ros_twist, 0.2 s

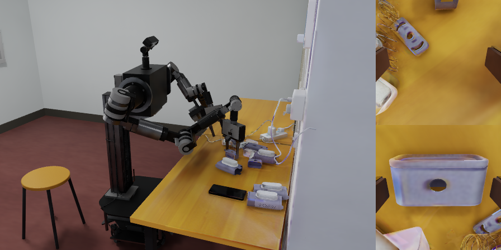R 632 -160 52, 0 0 -100, -77 63 0, 74. L 539 -62 108, 37 -33 -87, -67 -74 0, 74. Base. Camera 787 -1914 839, -22 91 -34, 97 23 0

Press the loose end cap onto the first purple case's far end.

right_twist: {linear: {x: 0.002, y: -0.005, z: -0.036}, angular: {x: 0.00, y: 0.00, z: 0.00}}
right_gripper: {position: 0.074}
left_twist: {linear: {x: 0.000, y: 0.000, z: 0.000}, angular: {x: 0.00, y: 0.00, z: 0.00}}
left_gripper: {position: 0.074}
cmd_vel: {linear: {x: 0.000, y: 0.000}, angular: {z: 0.00}}
